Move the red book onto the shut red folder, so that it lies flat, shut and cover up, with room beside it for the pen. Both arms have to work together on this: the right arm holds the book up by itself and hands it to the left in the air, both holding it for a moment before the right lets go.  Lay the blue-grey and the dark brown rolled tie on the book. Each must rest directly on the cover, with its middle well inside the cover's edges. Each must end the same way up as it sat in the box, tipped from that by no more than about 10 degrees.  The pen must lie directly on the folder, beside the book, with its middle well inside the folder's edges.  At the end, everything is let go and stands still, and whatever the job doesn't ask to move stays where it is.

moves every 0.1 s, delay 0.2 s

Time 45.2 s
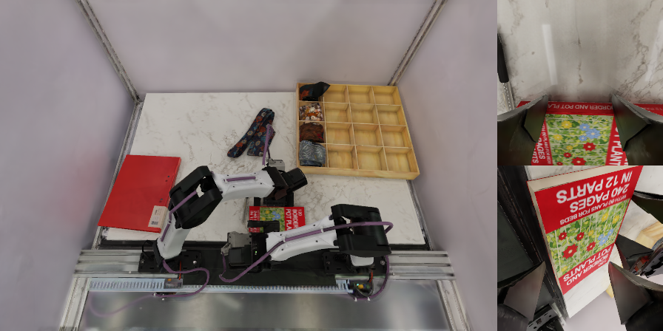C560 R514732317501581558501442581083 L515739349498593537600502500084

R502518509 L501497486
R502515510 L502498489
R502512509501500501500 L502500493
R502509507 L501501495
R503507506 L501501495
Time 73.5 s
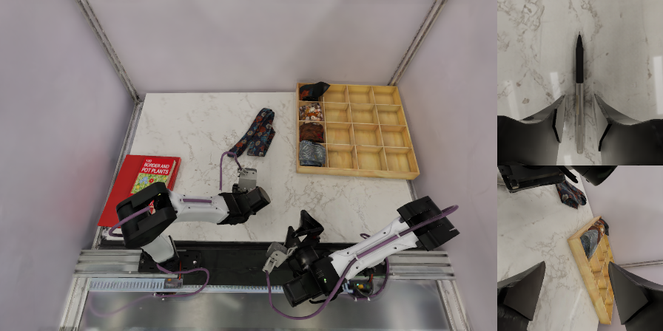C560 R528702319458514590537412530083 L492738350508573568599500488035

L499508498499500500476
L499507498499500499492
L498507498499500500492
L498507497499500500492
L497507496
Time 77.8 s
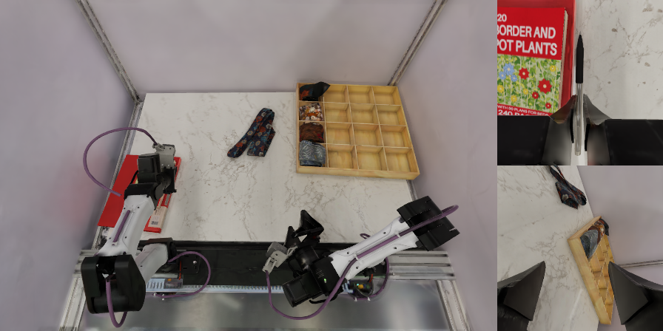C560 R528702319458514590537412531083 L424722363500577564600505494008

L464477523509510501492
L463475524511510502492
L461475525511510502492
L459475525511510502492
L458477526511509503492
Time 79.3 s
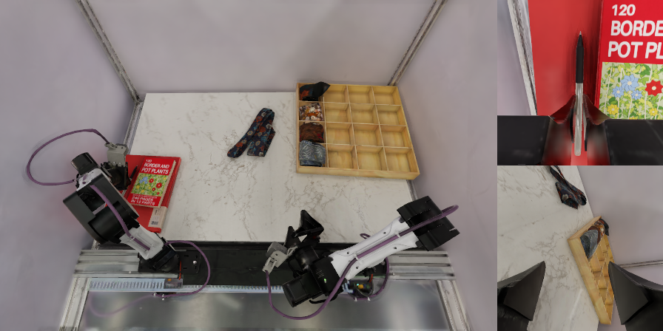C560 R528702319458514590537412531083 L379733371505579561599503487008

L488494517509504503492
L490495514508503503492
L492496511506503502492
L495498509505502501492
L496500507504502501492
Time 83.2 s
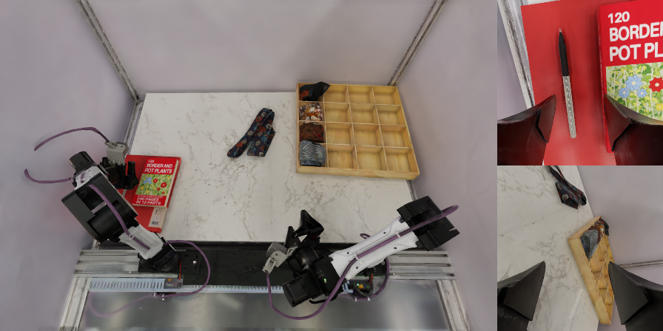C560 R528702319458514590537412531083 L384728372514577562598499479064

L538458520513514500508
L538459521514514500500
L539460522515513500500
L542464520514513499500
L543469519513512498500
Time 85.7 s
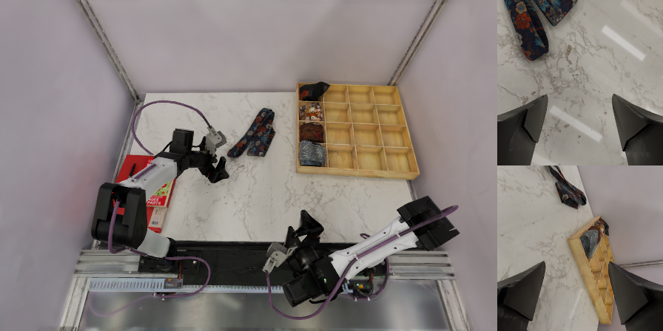C560 R528702319458514590537412531083 L473719376572561533554482418084

L555458534520511488500
L556458532519512488500
L557459531519512487500
L557458531518512486500
L557458530518512486500
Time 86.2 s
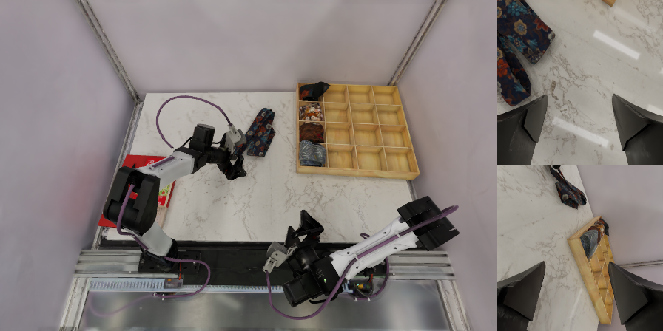C560 R528702319458514590537412531083 L490720379578557526542483411084

L558458528518512486500
L559457528518512486500
L559457526517513485500
L559457526517513485500
L558458525516513485500
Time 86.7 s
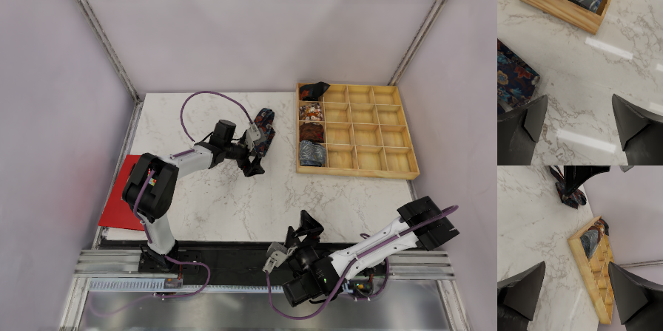C560 R528702319458514590537412531083 L507720381584552517529483406084

L559458524516513485500
L559459522515513484500
L559460521515513484500
L558462520515513484500
L555462519515513484500
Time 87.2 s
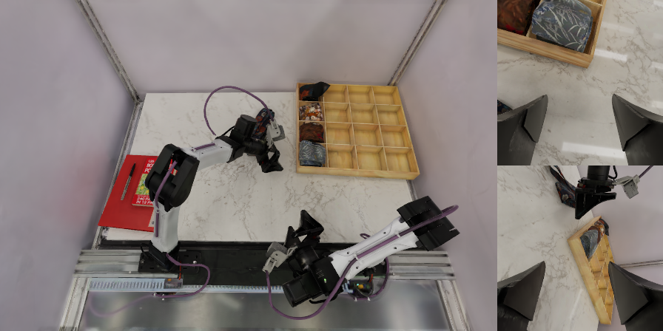C560 R528702319458514590537412531083 L526720384589546506515485402084

L550462518514512485500
L543461517514511485500
L532460515513508487500
L527461513513507488500
L525462512512507488500
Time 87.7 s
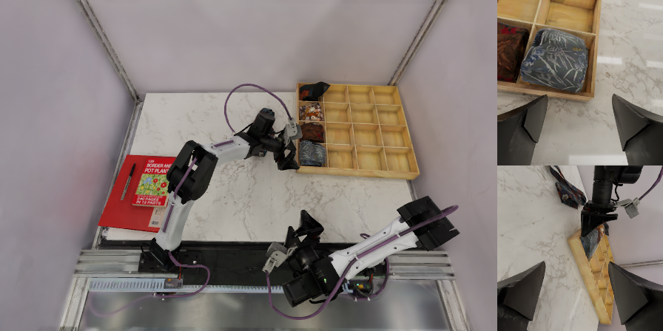C560 R528702319458514590537412531083 L541722386591540497503486401084

L525463512512507488500
L524465511511506489500
L521467510511506490500
L521465510511506489500
L521465510511506489500
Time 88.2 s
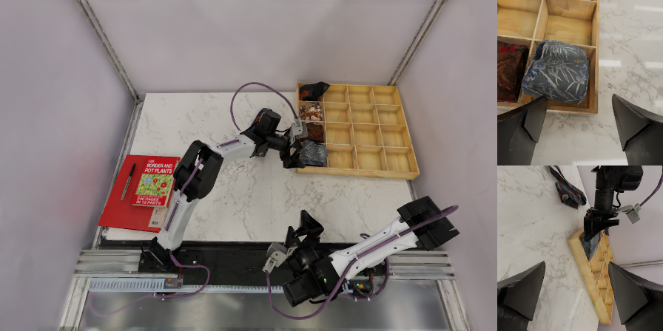C560 R528702319458514590537412531083 L546722387592538494498487401084

L521465510512506489500
L519465509511506489500
L517464507511506490500
L516464505511505490500
L515464505511505490500
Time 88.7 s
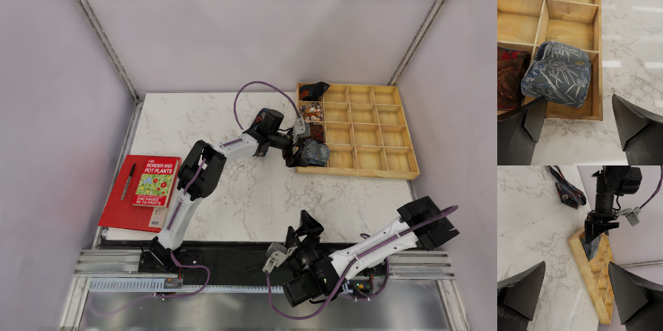C560 R528702319458514590537412531083 L549722389593537493497487401084

L515465505511505490500
L515465505511505490500
L514467504511505490500
L512473503510504491500
L509480502508503493500
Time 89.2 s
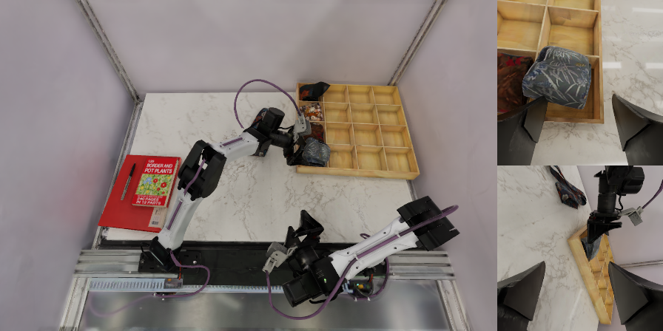C560 R528702319458514590537412531083 L550719389593535492496489401084

L505486502505502496500
L502491503503500498500
L498496504
L495501505
L494503505499497502500
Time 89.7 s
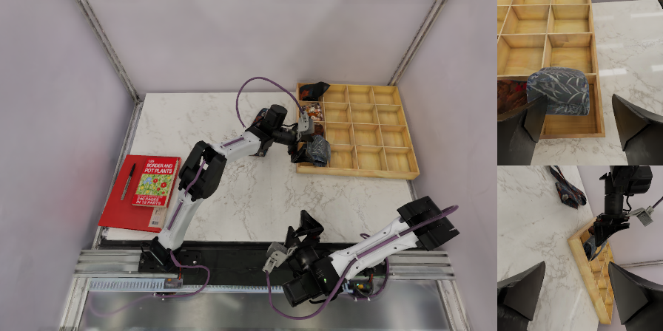C560 R528702319458514590537412531083 L554713388595528489489498401084

L494503504498497502500
L494503504499497502500
L494503504499497502500
L495503503499498502500
L496503502499498502500
L497503500
L497503500
L498502500
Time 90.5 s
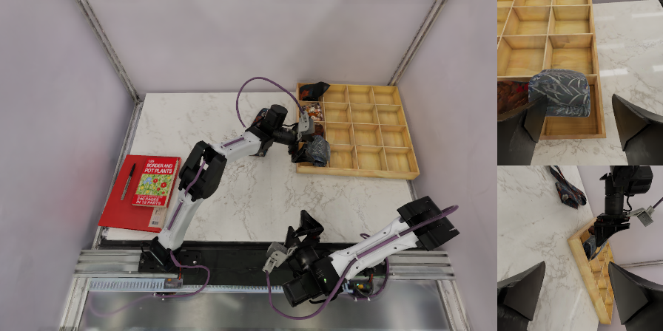C560 R528702319458514590537412531083 L554713389595528490490498401084

hold
hold
L499498499
L499498499
L500498499
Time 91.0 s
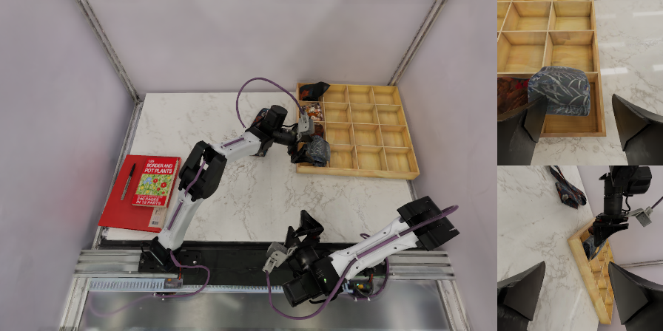C560 R528702319458514590537412531083 L554714389595530491491498400084

L500498500
L500498500
L501498500
L500498500
L497491499
L493485499
L492479499
L492474501501502499500
L497474502501503498500
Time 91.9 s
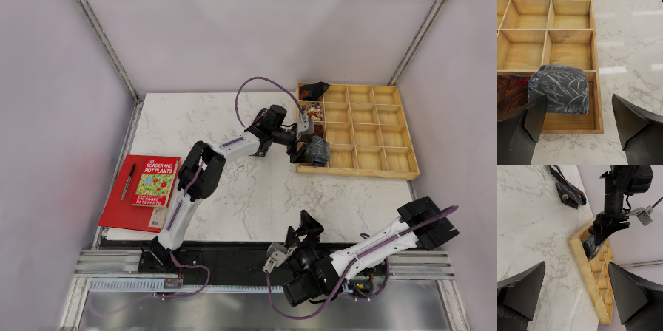C560 R528702319458514590537412531083 L552713388595531491491497400084

L501476504500504498500
L508478506501505498500
L513482507501506498500
L515495507500506499500
L515513506497505501500
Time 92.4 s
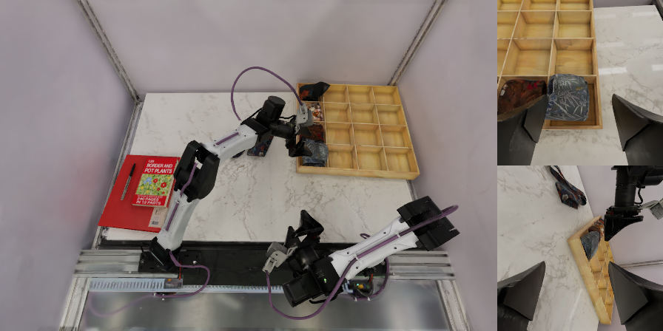C560 R528702319458514590537412531083 L551702390595530491491499400084

L514529503494505503500
L511532501494504503500
L510525501495504502500
L511518501497504501500
L513513503498504500500
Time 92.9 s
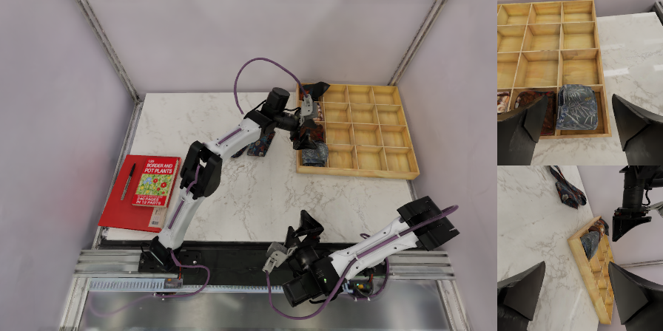C560 R528702319458514590537412531083 L555700393595529489489499401084

L514514503498504500500
L512518501497504500500
L510521498497504501500
L508521496497504501500
L507519496497504501500
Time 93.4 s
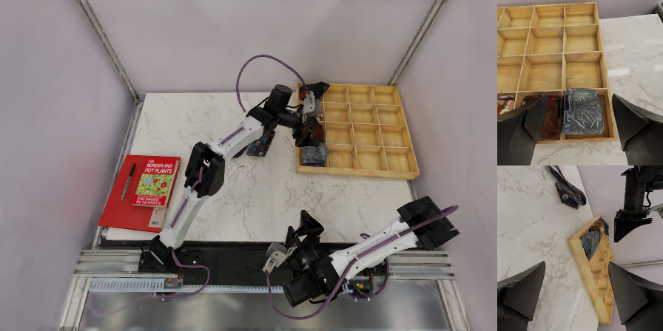C560 R528702319458514590537412531083 L557699396595529489488500401084

L508516496498504500500
L508516496498504500500
L507517496498503500500
L505512496498503500500
L504504496
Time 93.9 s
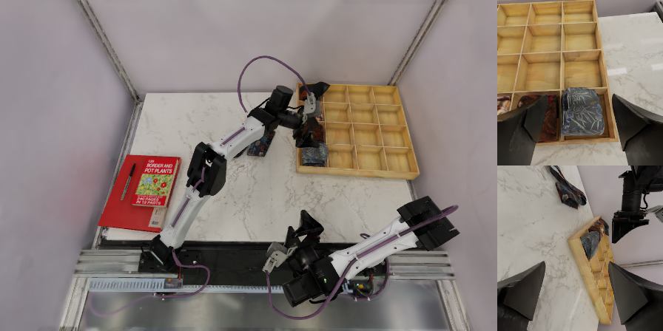C560 R528702319458514590537412531083 L558702396595529487486498401084

L503496497
L502493499
L501494501
L500495502
L499497501
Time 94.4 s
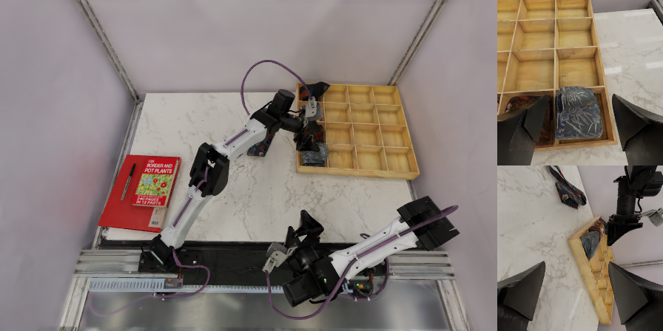C560 R528702319458514590537412531083 L559705394594529483484496401084

hold
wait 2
L498507501500497500500
L497514502500495500500
L495520502500494501500
L495513504502492500500
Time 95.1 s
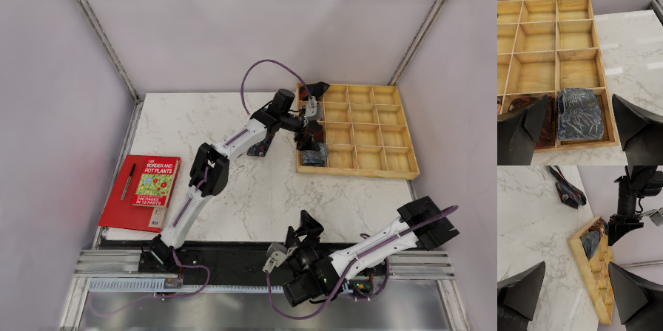C560 R528702319458514590537412531083 L559706394594529483484496401084

L498499507505492498500
L499492508506493497500
L500496507504494498500
L500501506503495498500
L500504505502495499500
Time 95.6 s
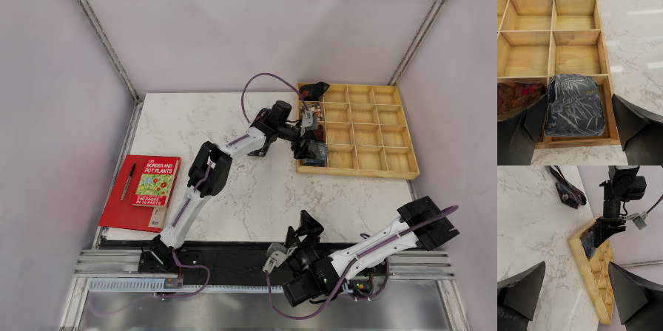C560 R528702319458514590537412531083 L557717394594530486487495401084

L501504504501496499500
L501504504501496500500
L501505504501496500500
L500510503500496501500
L500512503499496501500
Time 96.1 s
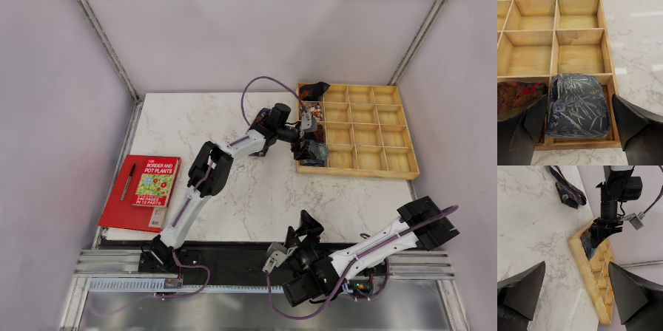C560 R528702319458514590537412531083 L558719395595528488488498401084

L500513503499496502500
L500515504499497502500
L499515503498497502460
L499515502498497502460
L500515502498497502460
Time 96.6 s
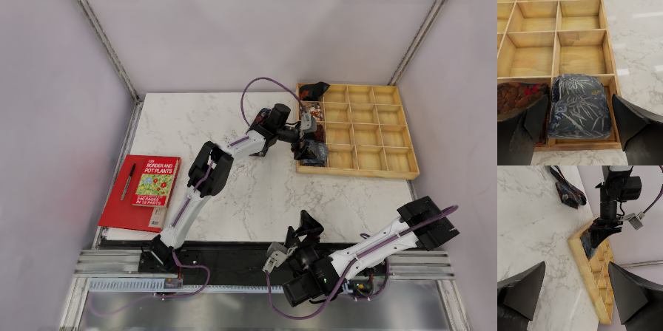C560 R528702319458514590537412531083 L558719395595528489489499401079

L498518502497497503460
L498519501497497504460
L497521500496497505471
L496524498494497506494
L496523498494498505500
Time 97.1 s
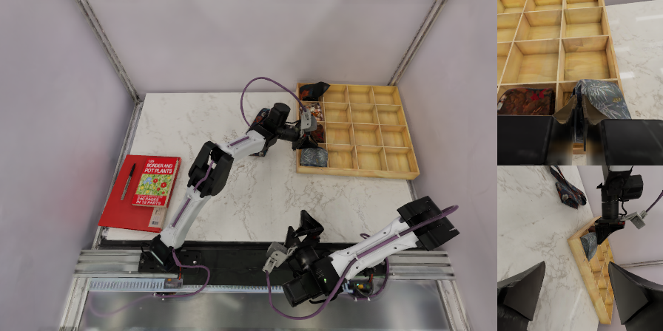C560 R528702319458514590537412531083 L559717396596525490489503401003

L496521497495498505500
L497519497495499504500
L497518497495499504500
L497516496495499504500
L497516496496499503500
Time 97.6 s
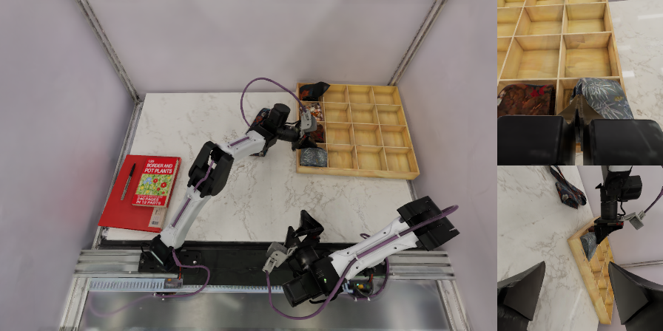C560 R528702319458514590537412531083 L559718397596526492491502400000

L497515496496500503500
L498513496496500503500
L498513496496500503500
L498513497496500503500
L498513496496500503500
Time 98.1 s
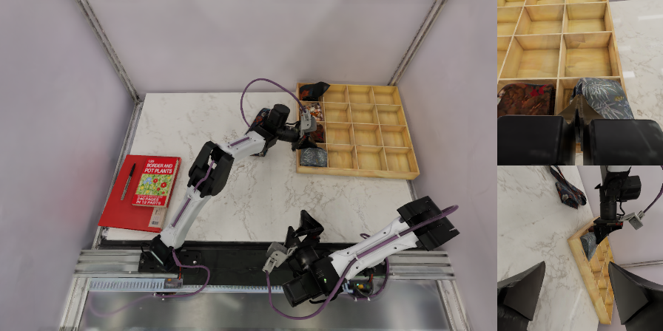C560 R528702319458514590537412531083 L559718397596526492491502400000

L498513496496500503500
L498513497496500503500
L498513497496500503500
L498513496496500503500
L498513497496500503500
L498513497496500503500
L498506499496500503500
L498498502496500503500
L497491503497500503500
L497484504497500503500
L496477504
L496471504
L496472502502500499540
L497472500503500497540
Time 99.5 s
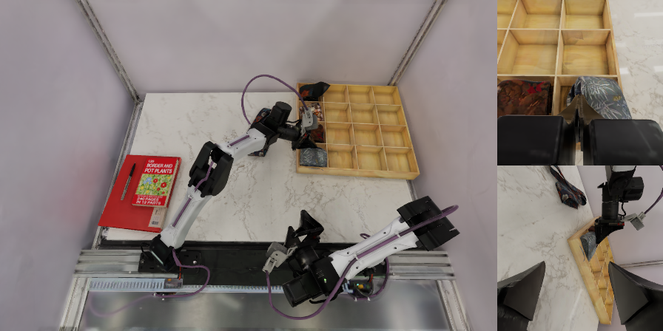C560 R528702319458514590537412531083 L558718396595530491492496400000

L496472498504500496540
L496470496505500496540
L497467498507500495540
L498467496506501495531
L500465496507502494508
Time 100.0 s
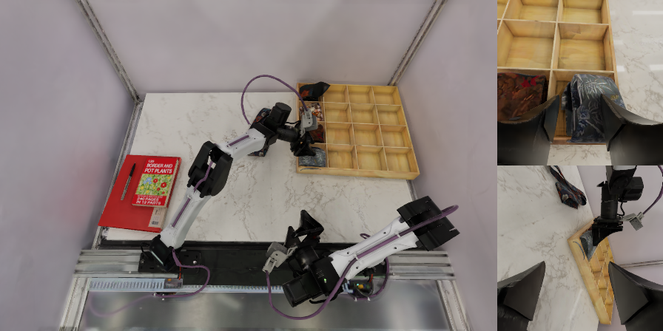C560 R528702319458514590537412531083 L556720395594533491493492401064

L501462498508502494500
L503460500509502493500
L504459502510502493500
L504458502510502493500
L504457503510502493500
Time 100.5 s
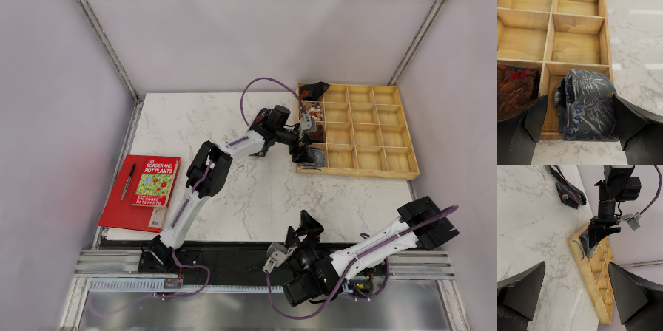C560 R528702319458514590537412531083 L555722393593534490494488401083

L504457503510502493500
L503458503510502493500
L503459504510502493500
L504462505509501493500
L504469505507501493500
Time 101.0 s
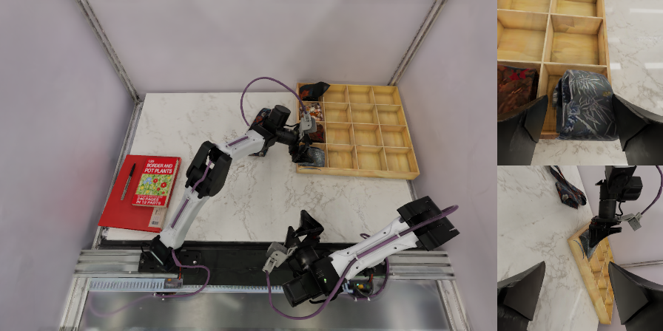C560 R528702319458514590537412531083 L555720392593535490493490401083

L504479504505501495500
L503490504503501496500
L503497503
L502497502
L502499501
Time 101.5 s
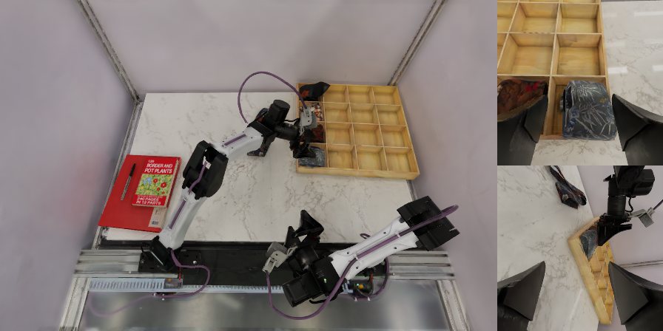C560 R528702319458514590537412531083 L556712393595531492492496400083

hold
L500503501
L500504501
L499506501
L499507501
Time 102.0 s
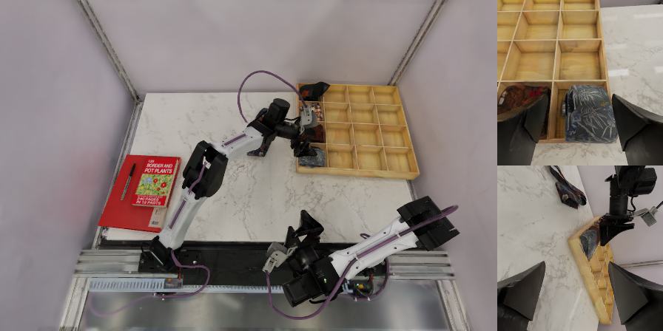C560 R528702319458514590537412531083 L556710393595528491491499400083

L498509500
L499509500
L497511497498498502500
L496513493498498502500
L495516490498497502500
L495513487498497502500
L496503489500497501500
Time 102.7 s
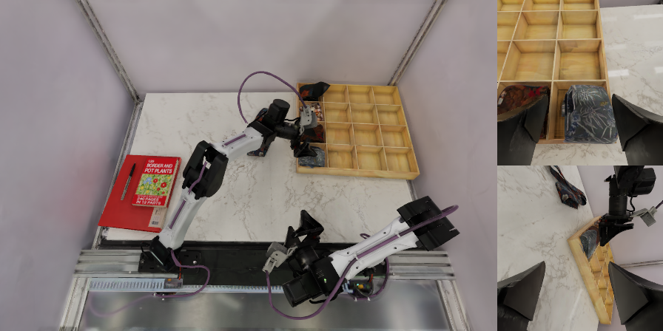C560 R528702319458514590537412531083 L556712393595529491491497400083

L499493490502497500500
L501487493504497499500
L502487495505497498500
L502490497505497498500
L501495498504497499500
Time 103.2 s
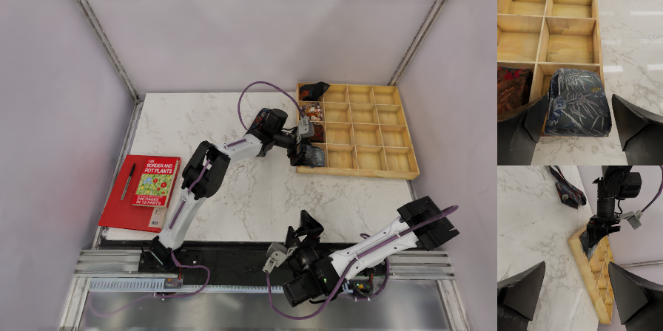C560 R528702319458514590537412531083 L554720389594532490492492401083

L501499499503498499500
L501501498503498499500
L502505498502498499500
L501510497
L501510497
